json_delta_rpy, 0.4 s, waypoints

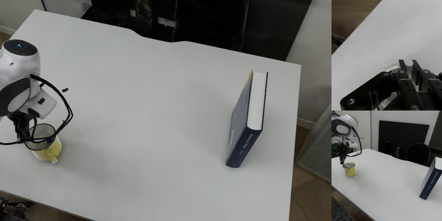R 363 293 111, -24 26 -94, 73 69 1, 15. Camera 53 -264 931, 54 18 -82, 31 -95 0

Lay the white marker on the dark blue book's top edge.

{"arm": {"position": {"x": -7.0, "y": -3.1, "z": 111.0}, "rotation": {"roll": -0.3, "pitch": -0.2, "yaw": 0.3}, "grip": 0.01}}
